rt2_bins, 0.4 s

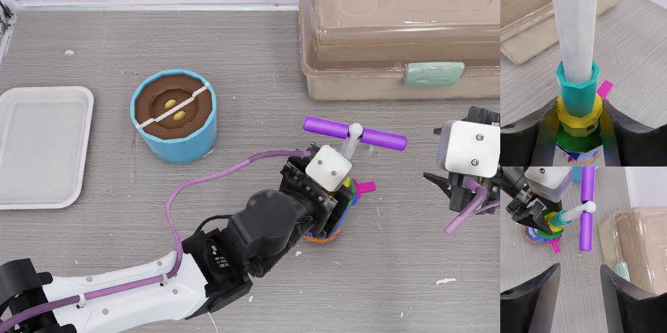R 260 -171 332, 44 75 -49, 85 -17 49, 45. L 305 -79 160, 74 -65 -20, -66 -75 -2, 42. Camera 0 8 856, 42 4 -90, 2 -100 -4

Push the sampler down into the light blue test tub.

0 128 128 128 128 128 128 125 128 129 126 133 130 128 175
